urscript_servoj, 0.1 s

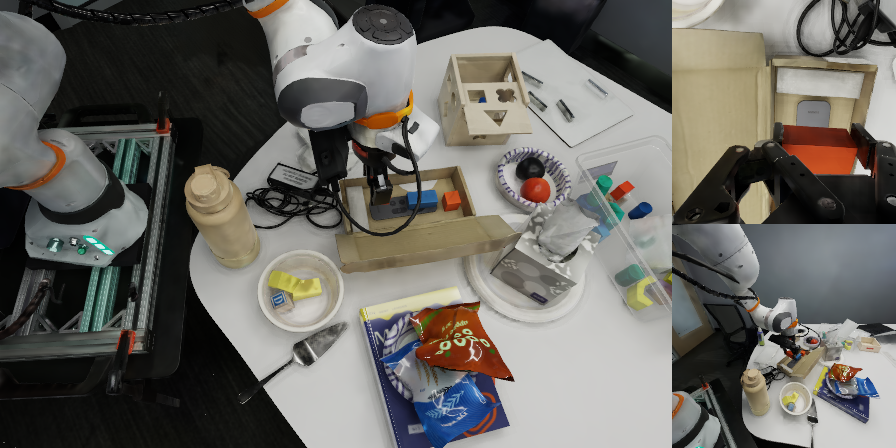R joints -11 11 12 -139 -6 152 -2, 502 5 131, 4 -1 -100, -11 99 -1, 60. Camera 409 -407 804, 3 45 -89, 100 -6 0
servoj([-0.1996, 0.1834, 0.2035, -2.4280, -0.1097, 2.6556, -0.0363])
rq_move(80)

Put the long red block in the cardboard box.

servoj([-0.1706, 0.3229, 0.1893, -2.3540, -0.1617, 2.7300, 0.0375])
rq_move(196)
